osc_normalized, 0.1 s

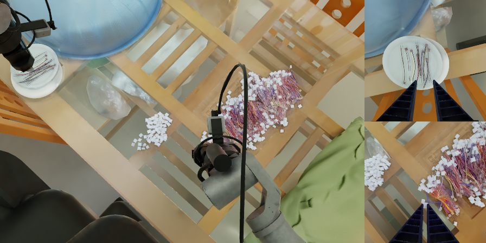R 361 29 78, 26 36 -90, 74 -67 -5, 9. L 183 581 112, 0 0 -100, -25 -97 0, 32. Camera 200 -2 996, 17 15 -97, 67 -74 0

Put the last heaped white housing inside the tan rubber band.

[0.006, -0.090, 0.003, -0.013, 0.011, -0.097, 1.00, 0.000, 0.002, 0.010, 0.000, 0.000, 0.000, 0.38]
